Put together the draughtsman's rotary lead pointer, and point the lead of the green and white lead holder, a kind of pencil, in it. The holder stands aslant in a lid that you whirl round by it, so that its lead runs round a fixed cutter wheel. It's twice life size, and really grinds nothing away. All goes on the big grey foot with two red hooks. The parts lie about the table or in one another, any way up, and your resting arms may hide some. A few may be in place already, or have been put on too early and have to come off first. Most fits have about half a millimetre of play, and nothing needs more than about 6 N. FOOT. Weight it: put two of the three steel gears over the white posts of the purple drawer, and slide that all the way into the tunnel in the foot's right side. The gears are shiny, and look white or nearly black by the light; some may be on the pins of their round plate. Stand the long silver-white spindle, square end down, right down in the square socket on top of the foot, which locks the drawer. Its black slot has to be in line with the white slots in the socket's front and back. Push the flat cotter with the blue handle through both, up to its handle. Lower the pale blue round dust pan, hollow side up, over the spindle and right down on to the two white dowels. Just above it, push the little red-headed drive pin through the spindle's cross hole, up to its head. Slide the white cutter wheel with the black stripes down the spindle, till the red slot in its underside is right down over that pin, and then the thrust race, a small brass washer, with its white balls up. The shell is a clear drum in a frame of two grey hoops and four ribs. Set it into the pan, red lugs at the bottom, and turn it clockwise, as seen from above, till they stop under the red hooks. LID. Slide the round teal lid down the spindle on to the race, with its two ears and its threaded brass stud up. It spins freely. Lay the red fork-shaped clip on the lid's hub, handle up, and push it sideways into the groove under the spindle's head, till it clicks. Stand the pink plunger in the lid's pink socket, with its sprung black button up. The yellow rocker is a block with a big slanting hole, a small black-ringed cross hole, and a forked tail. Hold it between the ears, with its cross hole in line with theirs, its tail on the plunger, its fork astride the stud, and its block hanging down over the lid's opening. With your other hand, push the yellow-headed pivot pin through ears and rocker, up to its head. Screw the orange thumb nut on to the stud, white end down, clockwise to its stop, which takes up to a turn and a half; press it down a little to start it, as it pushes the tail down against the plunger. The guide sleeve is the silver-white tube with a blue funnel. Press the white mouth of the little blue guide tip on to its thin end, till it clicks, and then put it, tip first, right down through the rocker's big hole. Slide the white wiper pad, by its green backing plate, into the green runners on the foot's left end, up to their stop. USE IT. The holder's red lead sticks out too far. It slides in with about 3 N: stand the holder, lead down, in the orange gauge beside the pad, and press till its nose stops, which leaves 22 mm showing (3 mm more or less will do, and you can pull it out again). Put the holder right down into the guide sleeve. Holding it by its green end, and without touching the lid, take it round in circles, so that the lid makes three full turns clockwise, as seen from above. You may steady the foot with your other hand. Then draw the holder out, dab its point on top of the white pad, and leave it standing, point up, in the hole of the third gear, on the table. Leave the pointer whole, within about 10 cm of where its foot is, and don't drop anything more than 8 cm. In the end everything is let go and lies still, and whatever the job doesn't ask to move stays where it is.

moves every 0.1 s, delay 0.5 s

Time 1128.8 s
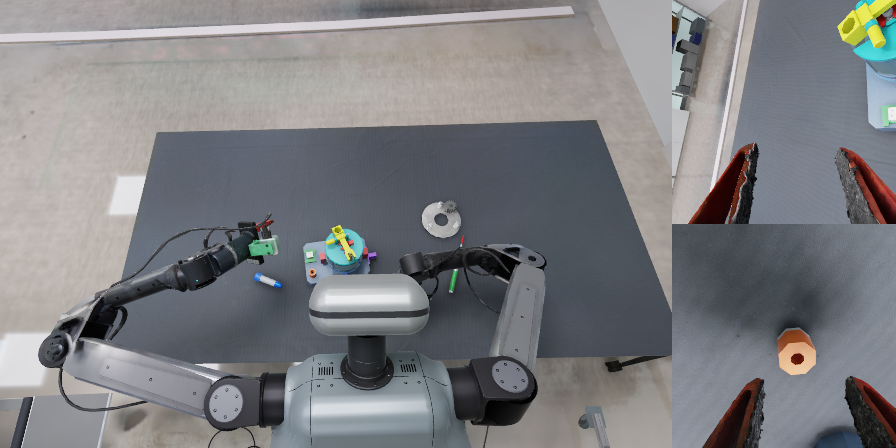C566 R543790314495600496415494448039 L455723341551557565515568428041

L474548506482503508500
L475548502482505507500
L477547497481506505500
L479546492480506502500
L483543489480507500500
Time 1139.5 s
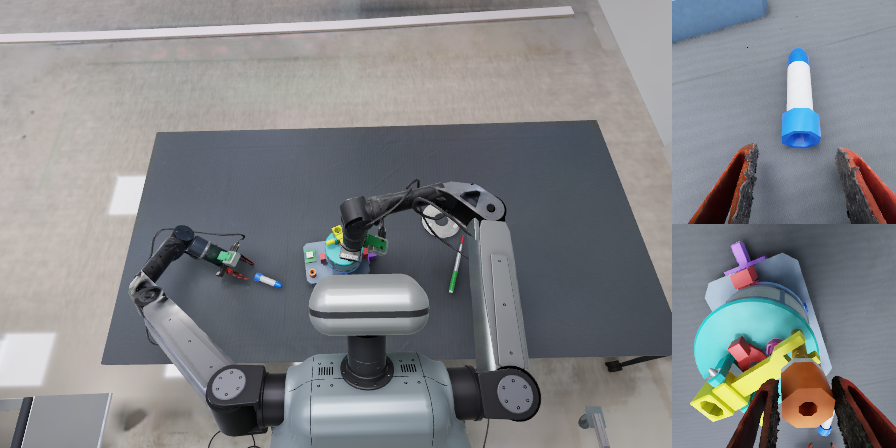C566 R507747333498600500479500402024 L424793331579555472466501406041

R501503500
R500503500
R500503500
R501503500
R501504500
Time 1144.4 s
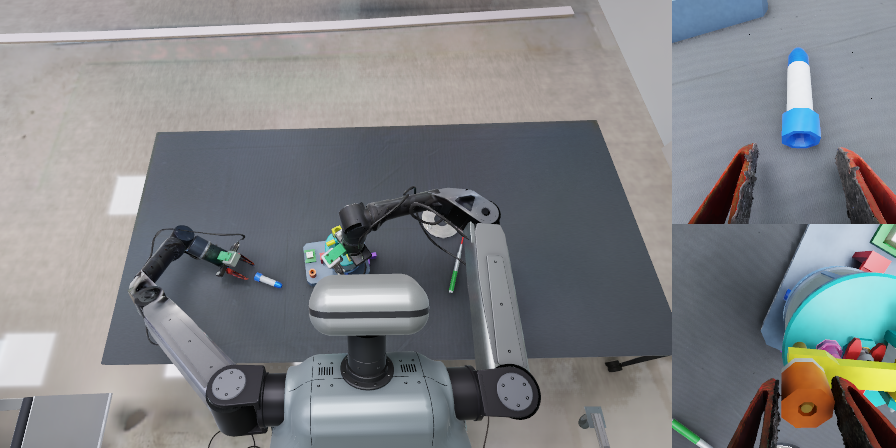C566 R506753333499600500450499587024 L424793331579555472466501406041

R499502499498527500490
R500503500499505500490
R500503500499522500490
R499503499499544500490
R499503499499550500490
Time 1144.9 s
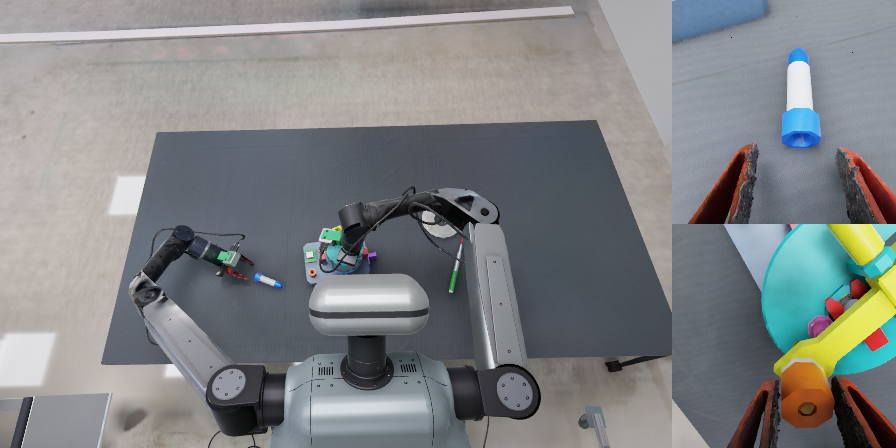C566 R506753333499600501541500591024 L424793331579555472466501406041

R499502499498550500490
R500502498498550500490
R500502498499550500490
R501502499499527500490
R502502500499505500490
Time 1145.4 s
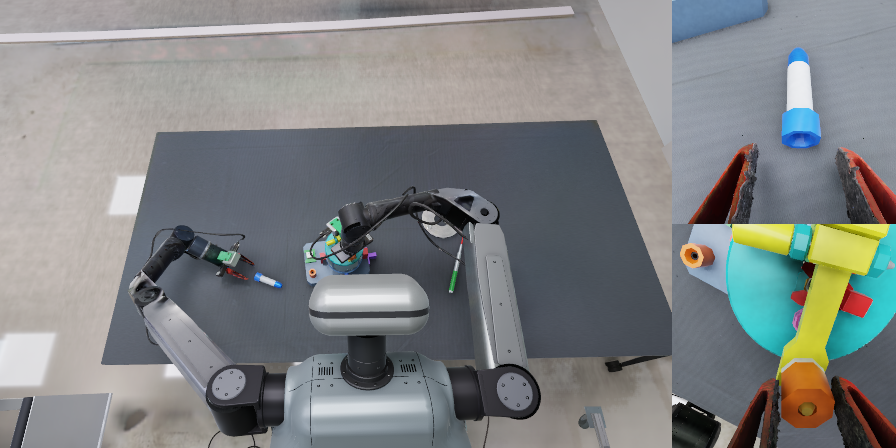C566 R506754334499600501584501554024 L424793331579555472466501406041

R502502500499523500490
R501502500499545500490
R501502500499549500490
R500502500499550500490
R501503500500527500490
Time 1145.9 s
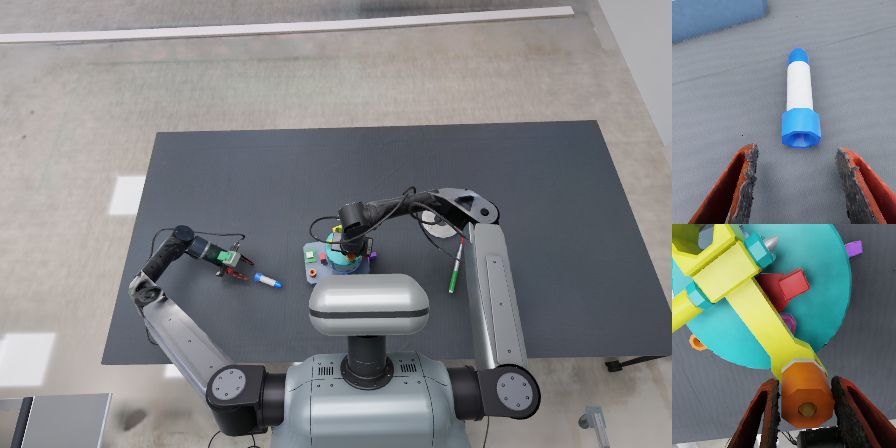C566 R506754334499600500599501484024 L424793331579555472466501406041

R501503499500505500490
R501502500
hold
hold
hold
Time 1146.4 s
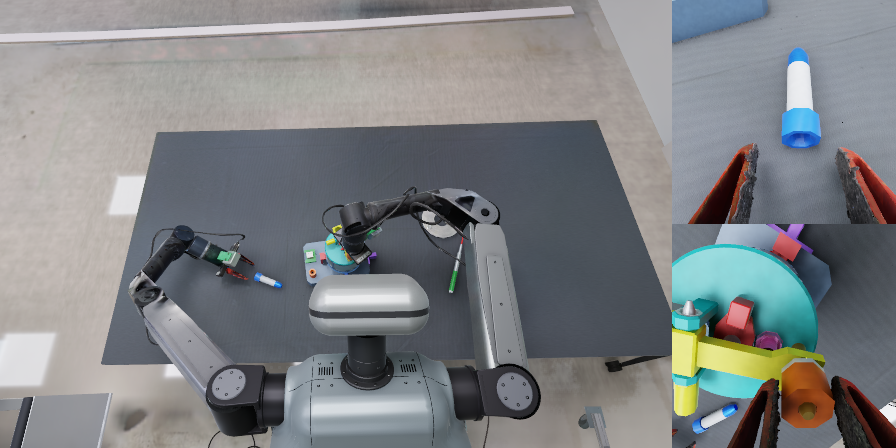C566 R507754334499600500560501420024 L424793331579555472466501406041

R500500500
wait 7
R500500500500500500514
R500500500500500500514
R500500500500500500511
hold
hold
hold
hold
R499500499
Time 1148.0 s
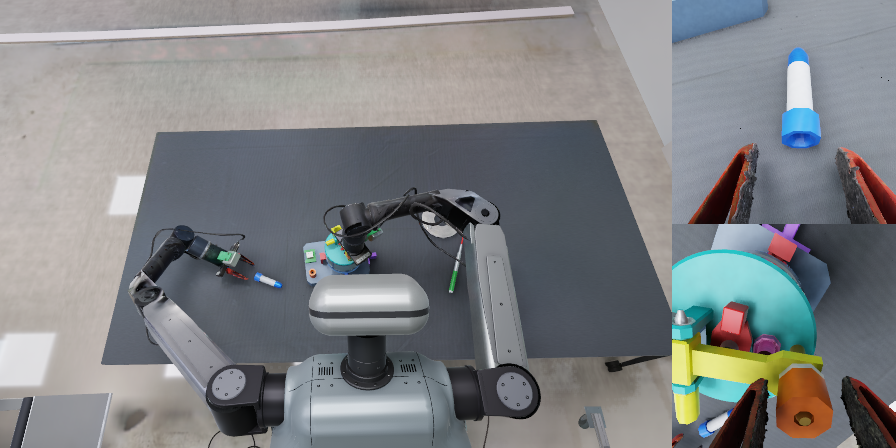C566 R507755334499600500558501419035 L424793331579555472466501406041

hold
R499500499501477500500
R499499499501455500500
R499499500501449500500
R499500500501449500500
R499500500501450500500
R499500499501450500500
R499500499501449500500
R499500500501449500500
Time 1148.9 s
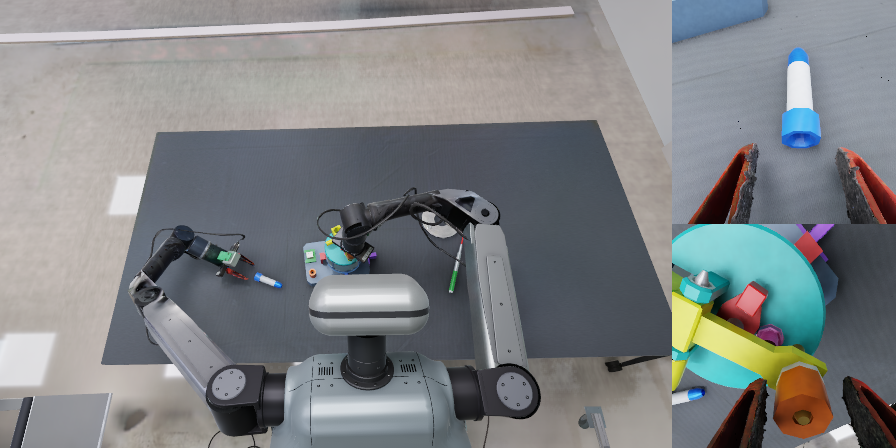C566 R507755334499600500582501443036 L424793331579555472466501406041

R499500500501450500500
R499500500501450500500
R499499500501450500500
R498499499501449500500
R498500499501449500500
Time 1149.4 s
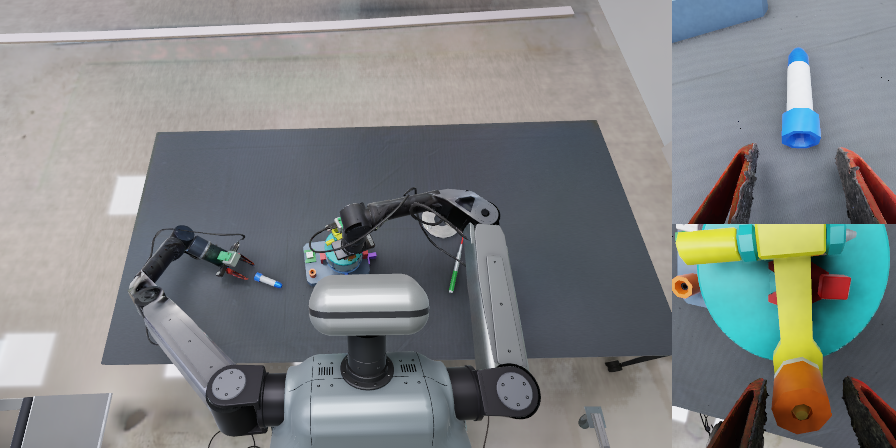C566 R507755334499600500589501546036 L424793331579555472466501406041

R498500499501449500500
R499500499501450500500
R499500499501450500500
R499500500501449500500
R499500500501449500500
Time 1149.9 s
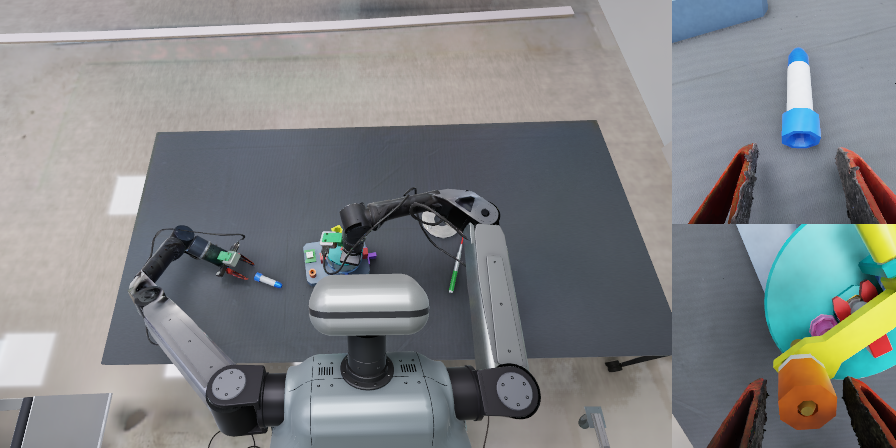C566 R507755334499600500512500599036 L424793331579555472466501406041

R499500500501449500500
R499500499501450500500
R499499499501450500500
R499500500501449500500
R499500500501449500500
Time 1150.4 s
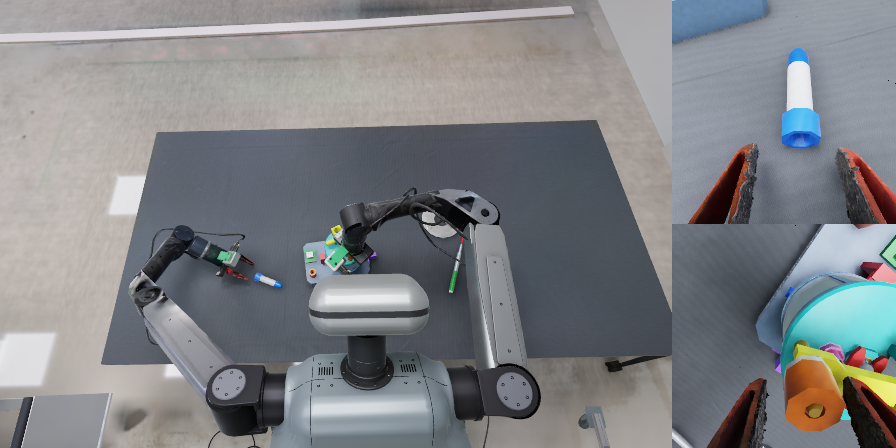C566 R507755334499600500424499565036 L424793331579555472466501406041

R499500500501450500500
R499500500501450500500
R500499500501449500500
R500500500501450500500
R499500500501450500500
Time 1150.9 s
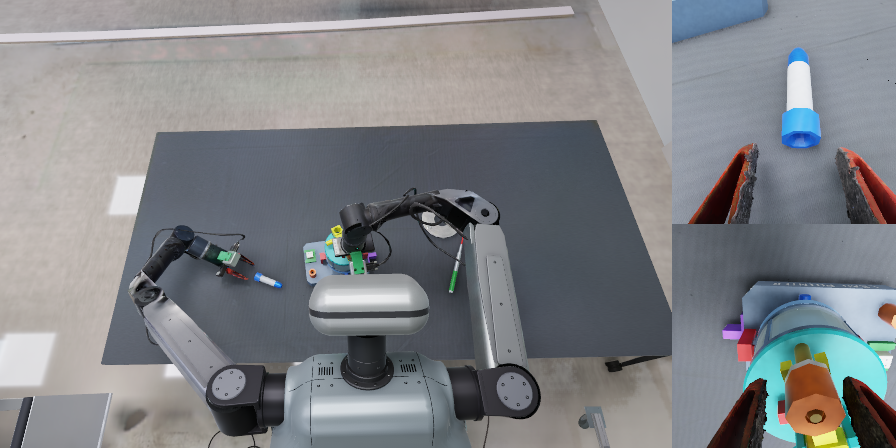C566 R507755334499600500404499472036 L424793331579555472466501406041

R499500499500472500463
R499500500500495500463
R499499500500500500476
R500500499500500500476
R500500499500500500476
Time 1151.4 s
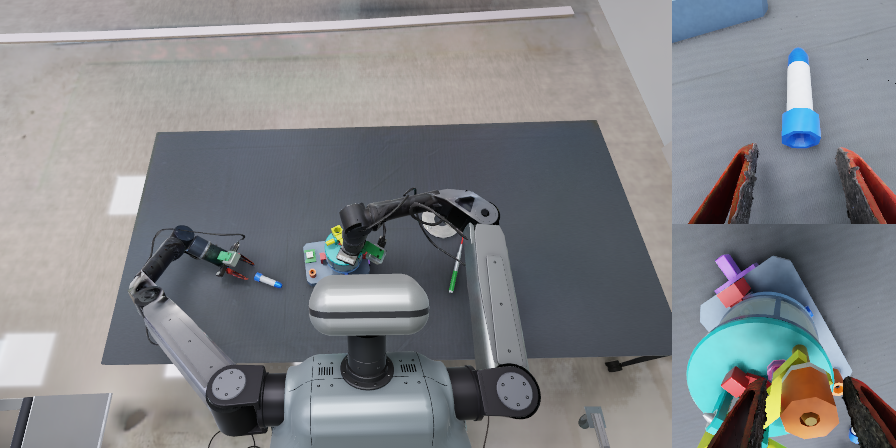C566 R507755333499600500470500405036 L424793331579555472466501406041

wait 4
R500500500500521500490
R500501500500542500490
R500502500499546500490
R500504500499546500490
R500505500499547500490
R500504500500547500490
R500503500500547499490
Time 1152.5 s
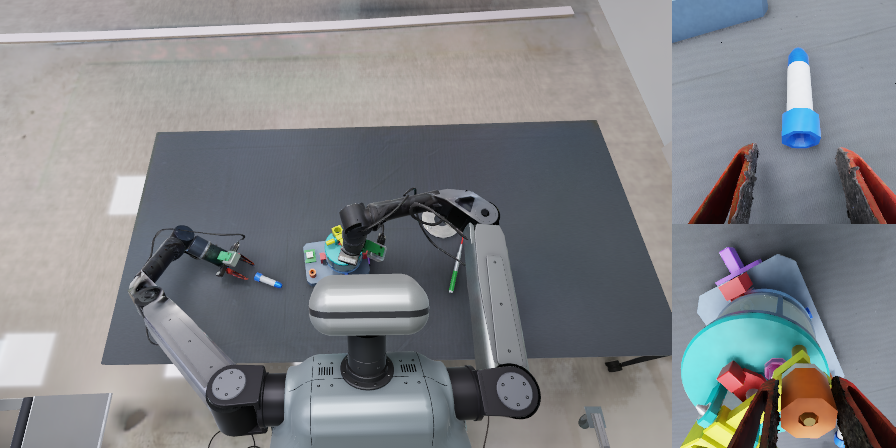C566 R507755333499600500470500405024 L424793331579555472466501406041

R500502500499546499490
R499502500499546500490
R500502499499547500490
R500502500499547500490
R500502500499547500490
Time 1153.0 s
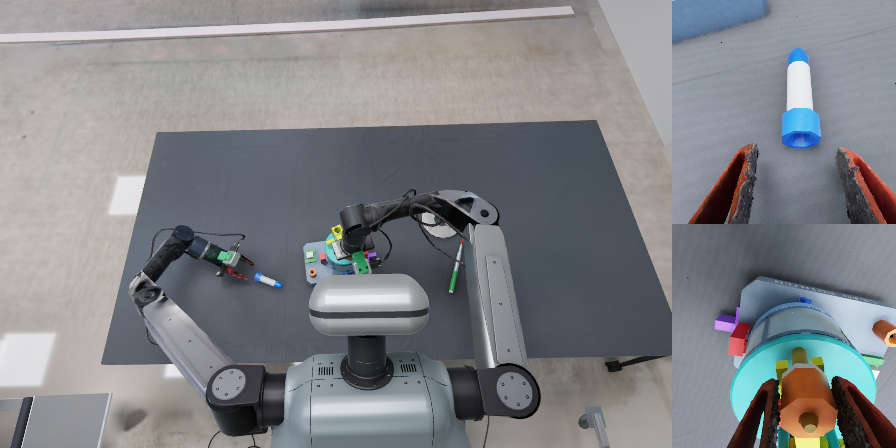C566 R507756333498600500403498475024 L424793331579555472466501406041

R502502501499547499490
R500500500500500500490
R500500500500500500490
R498500500499515501490
R501500500500505500490
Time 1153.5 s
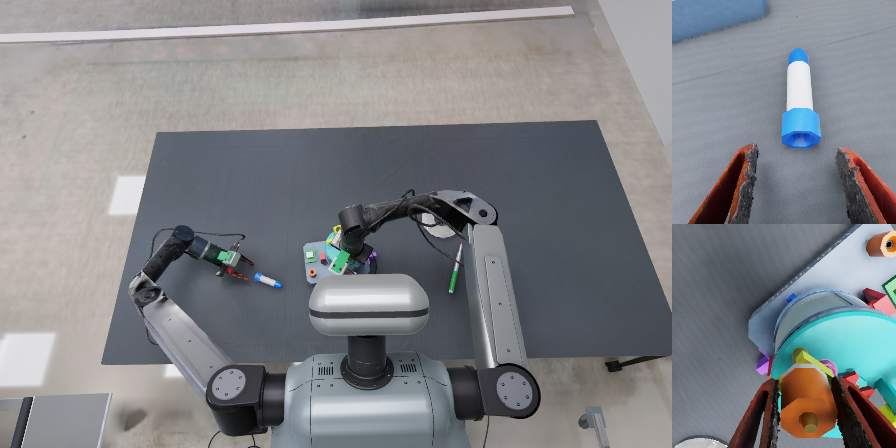C566 R505756333498600500415498552024 L424793331579555472466501406041

R503500501
R503500501500507499490
R503502501499515499490
R500500500500500500490
R500500500500500500490
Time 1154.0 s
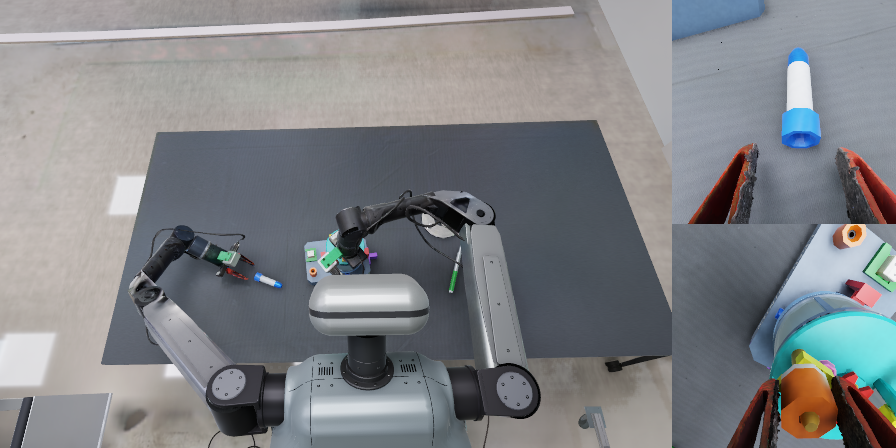C566 R502755332494600500437496578024 L424793331579555472466501406041

R500500500500505500490
hold
hold
R502500501
R502500501500500499514
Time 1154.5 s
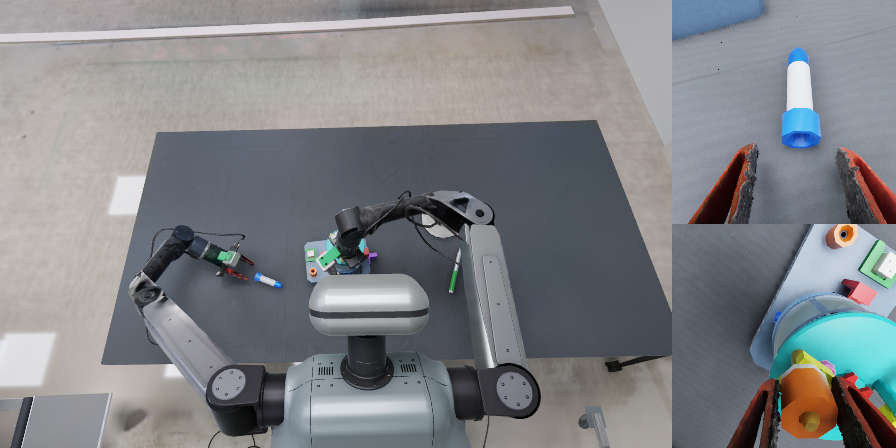C566 R501755332494600501442496582024 L424793331579555472466501406041

R502500500500500499513
R502500500500500500510
hold
hold
hold
R499496500
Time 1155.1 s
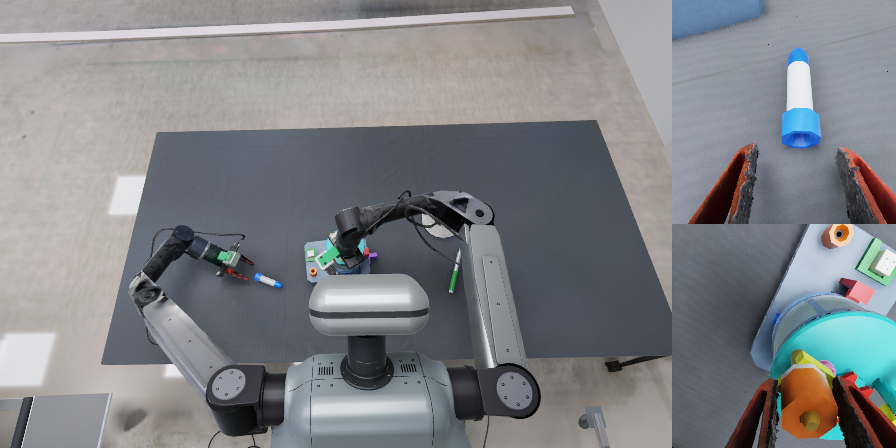C566 R501755332494600501445496584030 L424793331579555472466501406041

R499491500
R500493500
R500496501
hold
hold
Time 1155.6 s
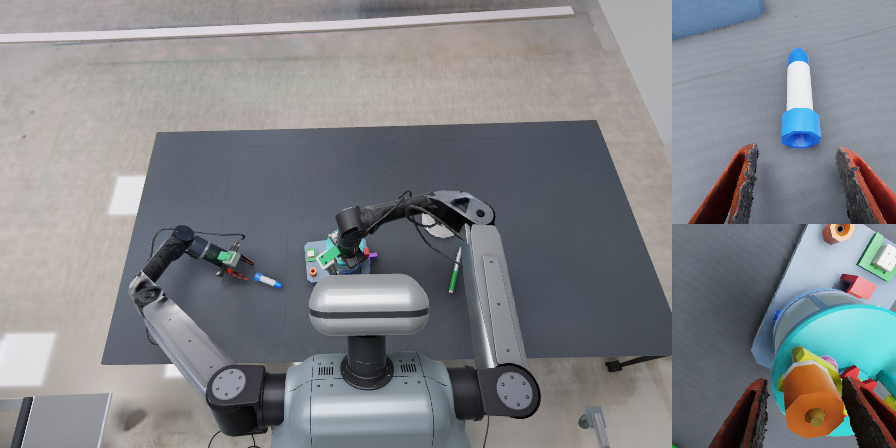C566 R502755332494600501446496584035 L424793331579555472466501406041

hold
R501500500500497498500
R502500502500493496500
R501500501500494496500
R498499501499493497500
R497499500499490496500
R498500500500494497464
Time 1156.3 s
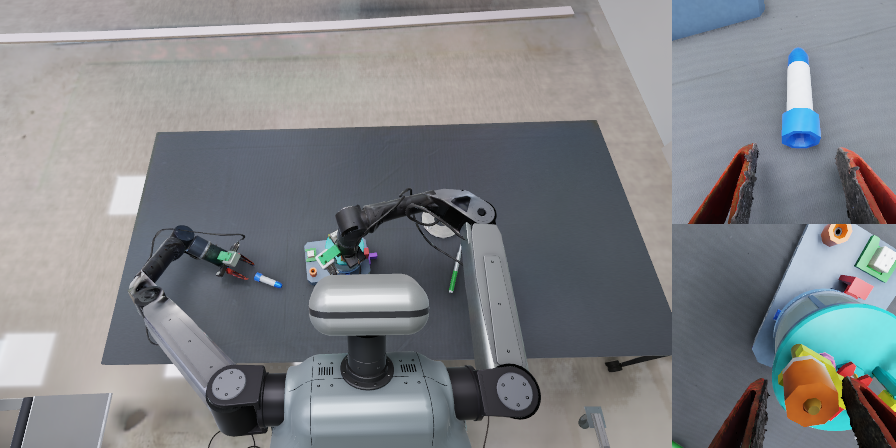C566 R502754332494600501445496584035 L424793331579555472466501406041

R497500499500498499464
R498500499500499499476
R499500499500499499477
R499500499500499500477
hold
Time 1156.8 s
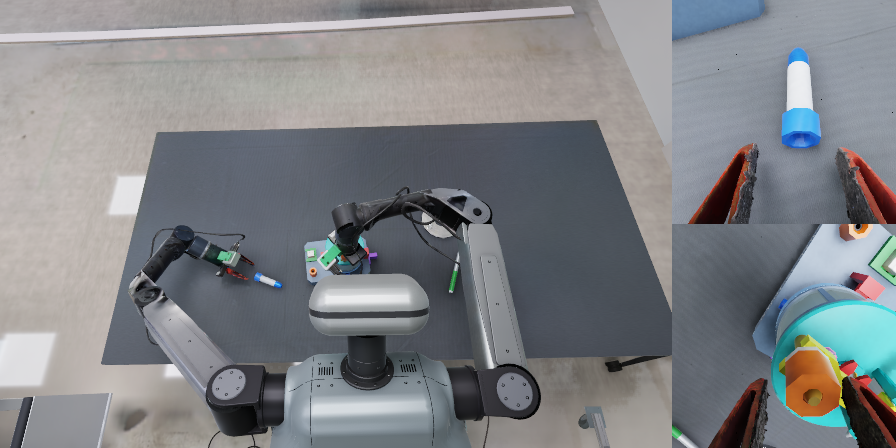C566 R503754333500600500435500576029 L424793331579555472466501406041

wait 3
R499500499500505500490
R499500499500509500490
R499500500500510500490
R500500500500511500490
R500500500500511500490
R501500500500511499490
